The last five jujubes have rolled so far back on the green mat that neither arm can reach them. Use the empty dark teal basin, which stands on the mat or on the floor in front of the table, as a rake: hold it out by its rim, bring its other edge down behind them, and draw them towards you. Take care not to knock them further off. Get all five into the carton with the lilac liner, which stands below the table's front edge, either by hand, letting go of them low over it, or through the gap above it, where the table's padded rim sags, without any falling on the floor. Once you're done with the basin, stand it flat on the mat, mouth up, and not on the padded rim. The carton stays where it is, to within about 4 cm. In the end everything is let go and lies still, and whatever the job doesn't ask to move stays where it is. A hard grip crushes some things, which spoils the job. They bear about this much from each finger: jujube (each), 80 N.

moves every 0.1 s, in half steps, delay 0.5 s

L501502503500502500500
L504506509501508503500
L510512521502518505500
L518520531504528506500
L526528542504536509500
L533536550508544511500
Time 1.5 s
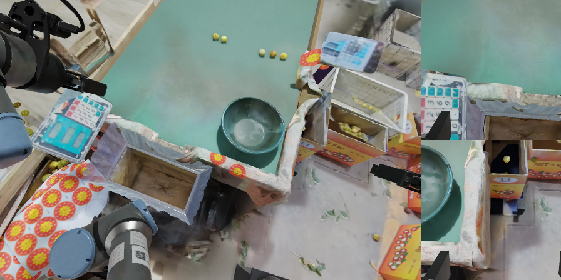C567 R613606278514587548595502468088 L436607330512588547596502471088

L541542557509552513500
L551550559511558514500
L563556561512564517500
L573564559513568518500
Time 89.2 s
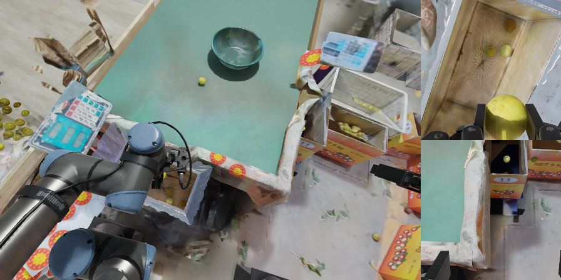C567 R613606278514587548595502468088 L472686294498600497501497400034

L492630471488500505490
L491602469490500506490
L492564476494500504490
L497528487
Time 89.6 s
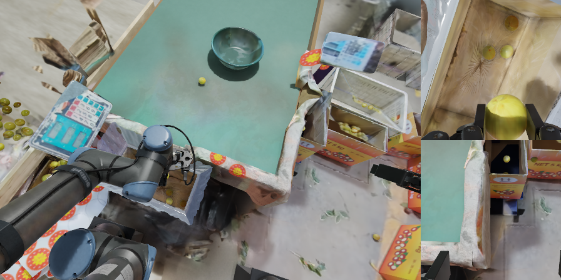C567 R613606278514587548595502468088 L473706298495599490502490400034

L498508495
hold
hold
hold
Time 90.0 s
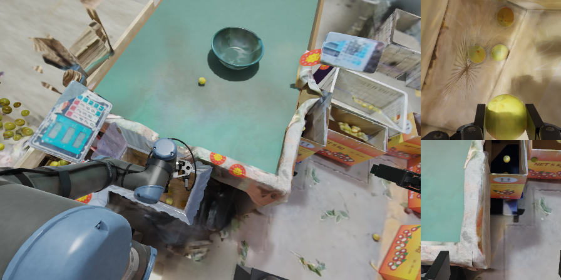C567 R613606278514587548595502468088 L471728293491598484502484401034

L501500498500500500524
L501498498500500500524
L502456501504500497524
L504416506509500496517
L505386512513500493505
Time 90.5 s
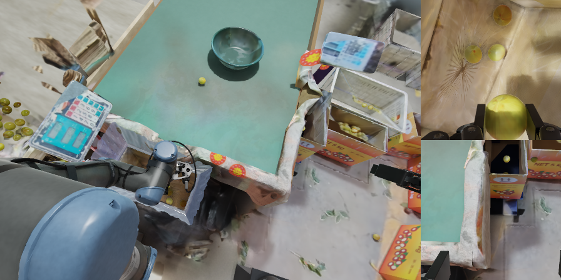C567 R613606278514587548595502468088 L471730292491598483502483401034

L504390513514500494500
L506390514513500493500
L505390516514500494500
L511394528515494492500
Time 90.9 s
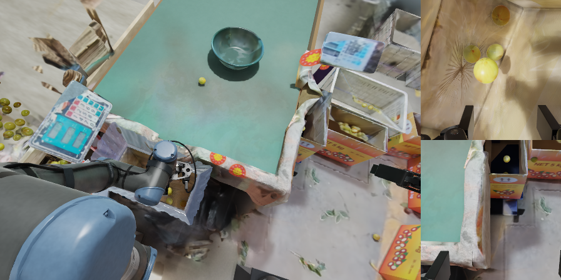C567 R613606278514587548595502468088 L471726292492598484502484401056

L513398536518490491500
L520406553518484491500
L523410561518480491500
L527414570518478491500
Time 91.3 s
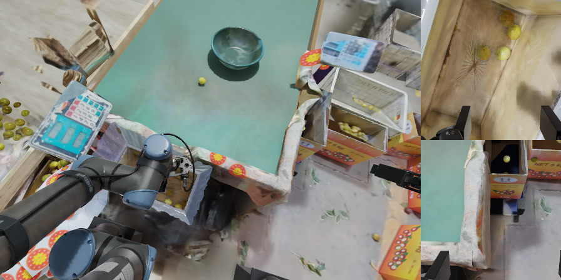C567 R613606278514587548595502468088 L472706294496600492502492400058

L528414568519476489500
L518444545513486493500
L507474517506494496500
L500498500
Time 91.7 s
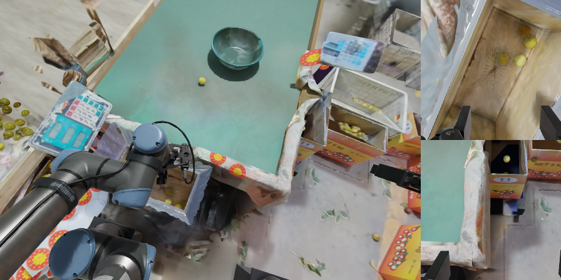C567 R613606278514587548595502468088 L475688301501600503508502400058

hold
hold
hold
L504498511500498500500
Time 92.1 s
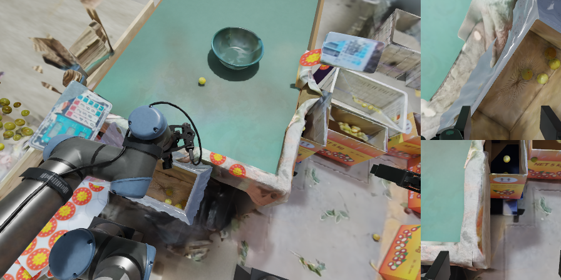C567 R613606278514587548595502468088 L479676311505599512520511403058

L512492538502492496500
L525484582505482494500
L540480625508474488500
L549484664510466485500
L556492690512462481500
L559506711511456479500
L561522724512454477500
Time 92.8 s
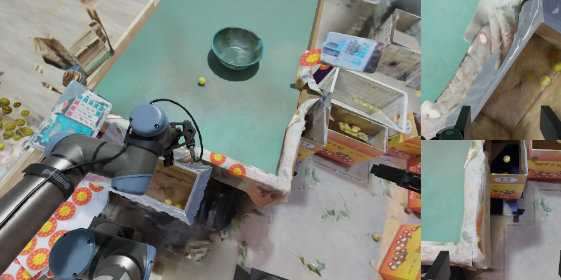C567 R613606278514587548595502468088 L480675315506599513523512403058

L559540728511454474500
L556558721511456474500
L550574707509458473500
L543584685507462472500
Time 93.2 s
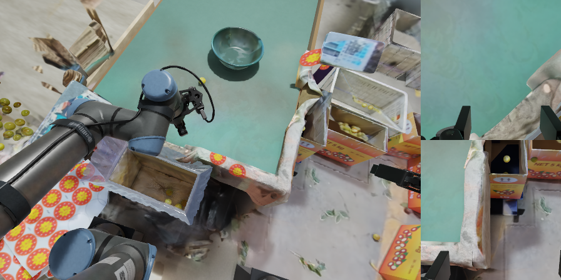C567 R613606278514587548595502468088 L489673345512597522544514412058

L535584657506468474500
L528578626505474480500
L520562593503480486500
L511542557503486490500
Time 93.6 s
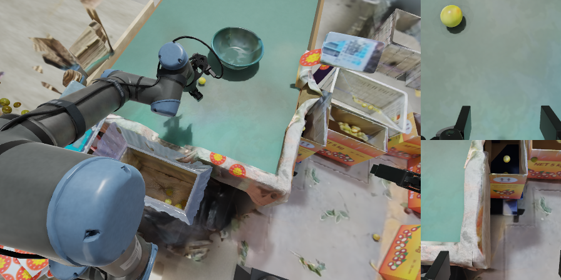C567 R613606278514587548595502468088 L500680386519592533569511429058

L505518525501494494500
L501506507
hold
hold
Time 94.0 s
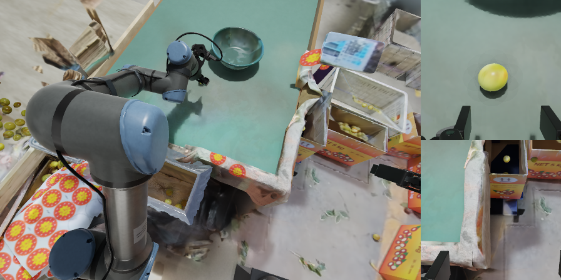C567 R613606278514587548595502468088 L506695413525588541583502444058

hold
L502510505
L504522509
L505518507
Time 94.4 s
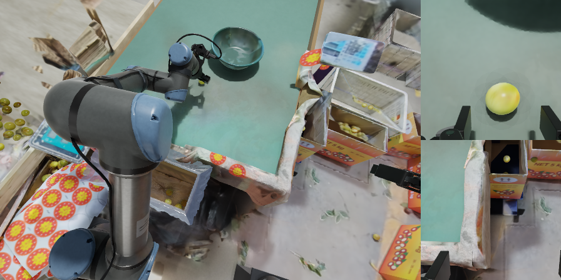C567 R613606278514587548595502468088 L507699418526587543585500448058

L507518508
L509520509
L507518508
L505518507
L506520510
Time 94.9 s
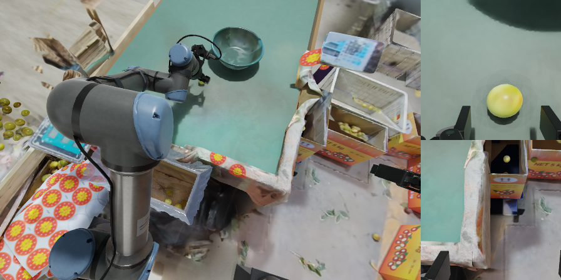C567 R613606278514587548595502468088 L507701419526587542585500448058

L507518508
L507520508499500502460
L507522508499498502460
L507520508499498502460
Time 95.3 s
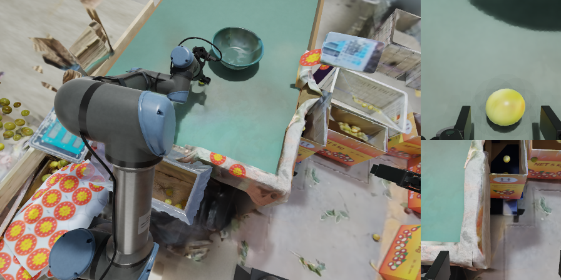C567 R613606278514587548595502468088 L509704421526587542585500448058

L504508502500500500460
L501502498500500500466
L501502498500500500466
L501502498500500500466
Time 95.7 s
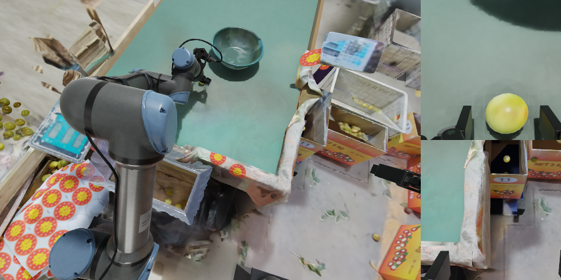C567 R613606278514587548595502468088 L509708422526587542585500448049

L498464490499502502490
L497426480499504502490
L488408453497510505490
L482420435496516507490
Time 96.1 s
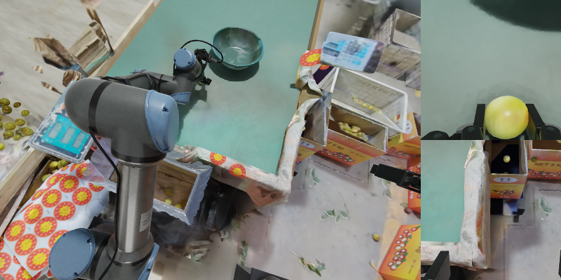C567 R613606278514587548595502468088 L510709423526587543586500448034

L474434415494520508490
L473432412494520508490
L473434408495520509490
L475432409495522511490
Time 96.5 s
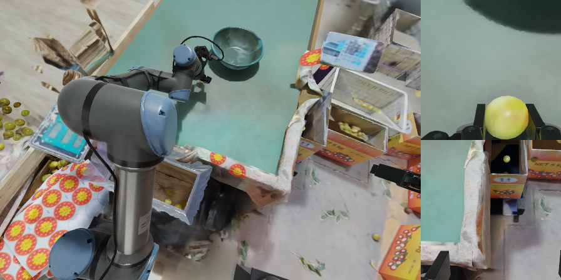C567 R613606278514587548595502468088 L509702421525588541585501447034

L473434408495522511490
L472432409493522510490
L472434409495520509490
L474434410495520509490
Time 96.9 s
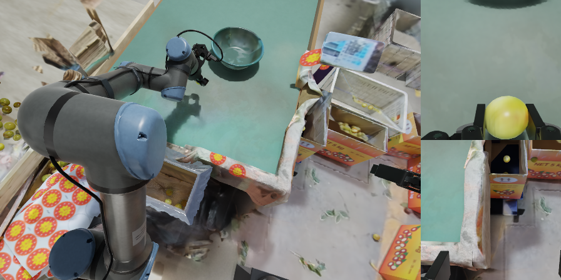C567 R613606278514587548595502468088 L505690406525590535578503437034

L482458442497512505490
L492480476498506504490
hold
hold
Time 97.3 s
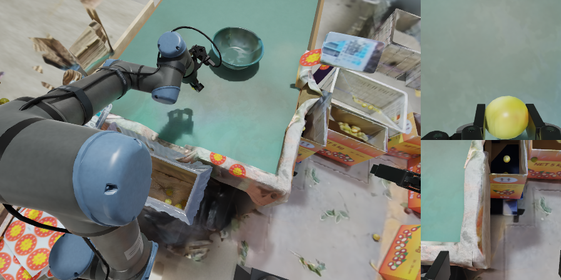C567 R613606278514587548595502468088 L500679389523593527568504427034

L496496482499504502490
L483496431498514508490
L463496356494528517490
L445502290490542524490
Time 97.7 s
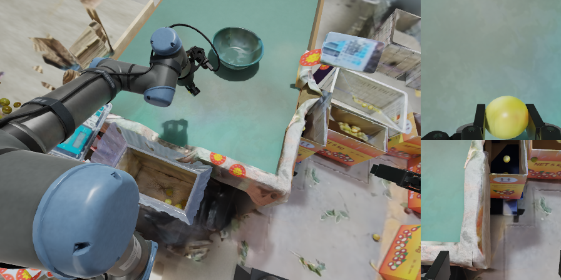C567 R613606278514587548595502468088 L498672379522595524562505422034

L429514246486552529490
L421532227483558529490
L417548229480560526490
L421556258480554521490
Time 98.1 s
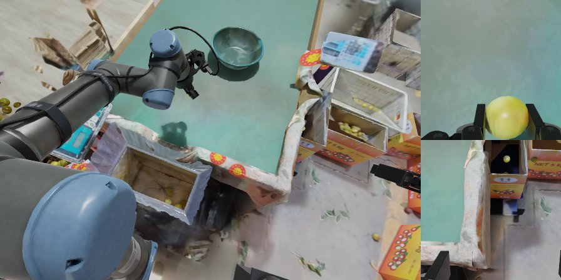C567 R613606278514587548595502468088 L496672372520596521558506418034

L434554307485544517490
L457538377490528511490
L482518446496514504490
L495504488
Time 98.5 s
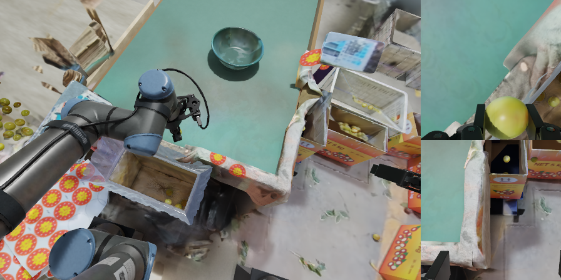C567 R613606278514587548595502468088 L483676327508599507527505404034

hold
hold
hold
hold
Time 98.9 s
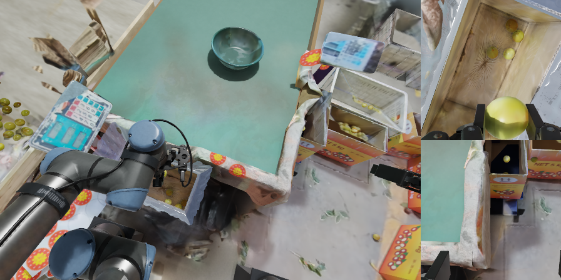C567 R613606278514587548595502468088 L472685295499600497502497400034

L501510503
L504538511496500503490
L506578519493500505490
L505614521490500506490
L503638513488500505490
L499648497487500507490
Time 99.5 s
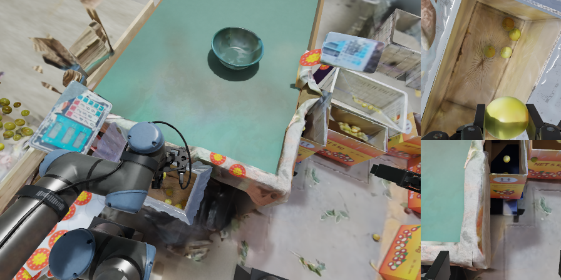C567 R613606278514587548595502468088 L472685294499600497501497400034

L496644482487500507490
L492628471487500507490
L491602469490500506490
L494564477494500504490
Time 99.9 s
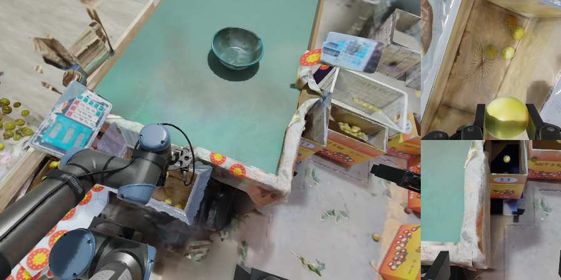C567 R613606278514587548595502468088 L473700297496600493501493400034

L497528487
L499506497
hold
hold
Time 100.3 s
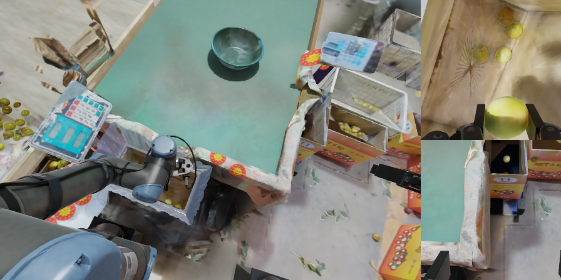C567 R613606278514587548595502468088 L472725294492599485502485401034

hold
L500500500500500500524
L500498500500500500524
L501454503505500498524
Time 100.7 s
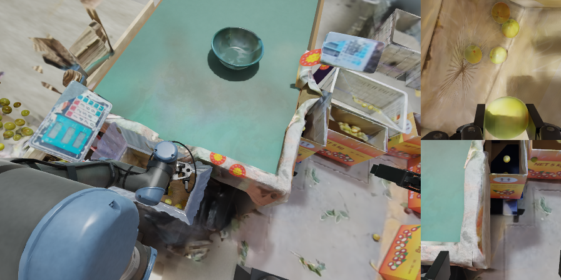C567 R613606278514587548595502468088 L471730292491598483502483401034

L503408508509500496517
L504376513515500492500
L506376514515500492500
L505378512515500492500
L505376512513500493500
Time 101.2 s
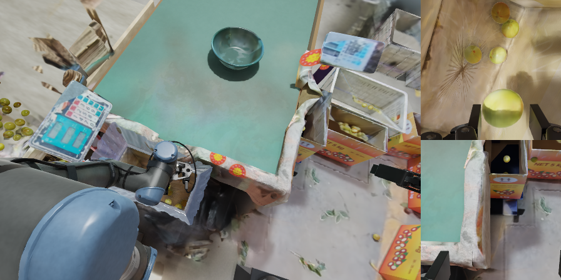C567 R613606278514587548595502468088 L471730292491598483502483401048

L504376511509500496509
L503376508506500496509
L502376505503500499519
L502376501501500498510
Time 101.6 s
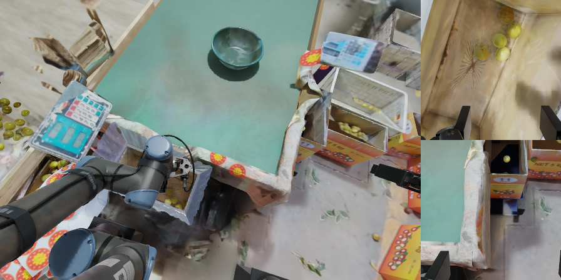C567 R613606278514587548595502468088 L472709294495599491501491400058

L501374503500500500520
L500376500500500500510
L499420502502500501510
L500466500
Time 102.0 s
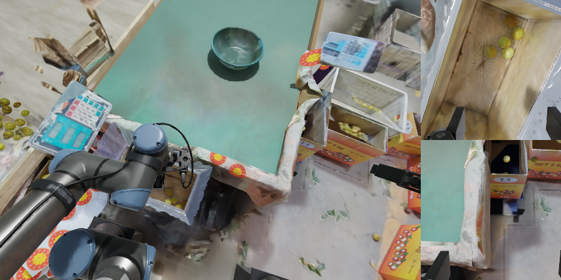C567 R613606278514587548595502468088 L472687295498600496501496400068

hold
hold
hold
hold
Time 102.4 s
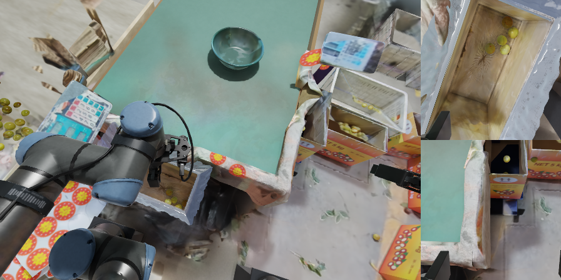C567 R613606278514587548595502468088 L473665295498600496501496400088

hold
hold
hold
hold
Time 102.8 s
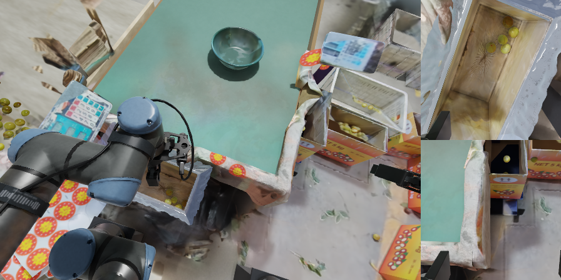C567 R613606278514587548595502468088 L473663295498600497501497400088

hold
hold
hold
hold
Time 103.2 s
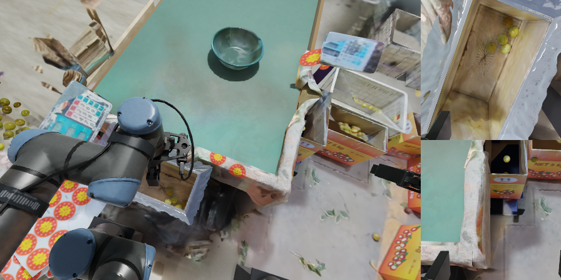C567 R613606278514587548595502468088 L473663295498600497501497400088

hold
hold
hold
hold
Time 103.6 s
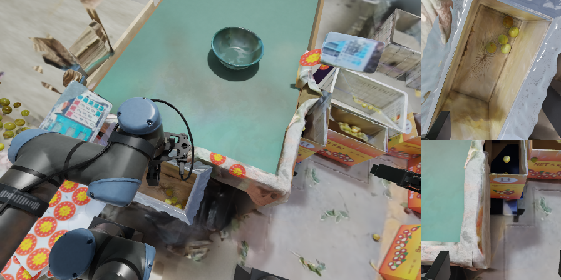C567 R613606278514587548595502468088 L473663295498600497501497400088

done
